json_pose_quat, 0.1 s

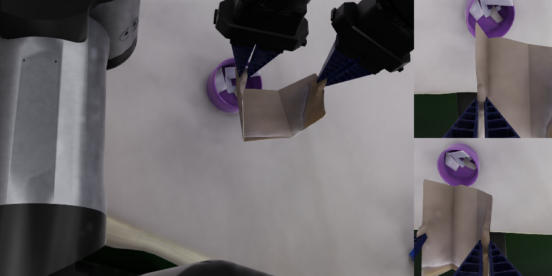R 393 -69 226, -33 12 -94, -12 -99 -8, 9. L 368 43 196, -32 -22 -92, 15 -97 18, 9. Camera 87 248 840, 24 -26 -94, 28 -91 32
{"right": {"position": [0.393, -0.069, 0.226], "rotation": [0.050, -0.982, 0.052, 0.173], "gripper": 0.009}, "left": {"position": [0.368, 0.043, 0.196], "rotation": [0.101, 0.979, 0.060, -0.168], "gripper": 0.009}}

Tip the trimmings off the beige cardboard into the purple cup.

{"right": {"position": [0.394, -0.071, 0.226], "rotation": [0.050, -0.983, 0.052, 0.171], "gripper": 0.000}, "left": {"gripper": 0.000}}
